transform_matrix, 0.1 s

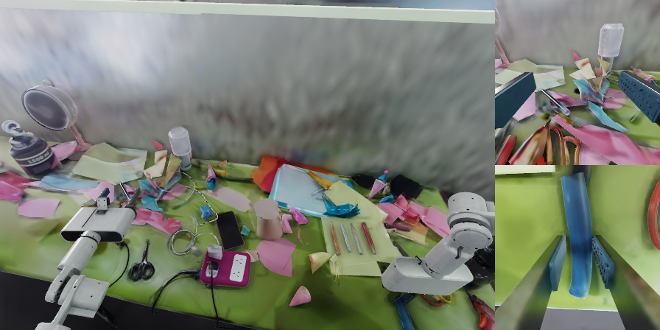R 302 -426 18, 0 0 -100, -8 -100 0, 28. L 579 412 146, 99 0 -13, 0 -100 -1, 94. Base. Camera 56 -1 730, 75 0 -66, 0 -100 0
right matrix: 0.997 -0.079 0.001 0.302 -0.079 -0.997 0.002 -0.426 0.001 -0.002 -1.000 0.018; gripper: 0.028
left matrix: 0.129 -0.003 0.992 0.579 -0.011 -1.000 -0.002 0.412 0.992 -0.011 -0.129 0.146; gripper: 0.094
base: 0.000 0.000 0.000

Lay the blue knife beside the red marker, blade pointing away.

right matrix: 0.997 -0.079 0.000 0.302 -0.079 -0.997 0.001 -0.426 0.000 -0.001 -1.000 0.018; gripper: 0.000
left matrix: 0.128 -0.003 0.992 0.579 -0.010 -1.000 -0.001 0.412 0.992 -0.009 -0.128 0.146
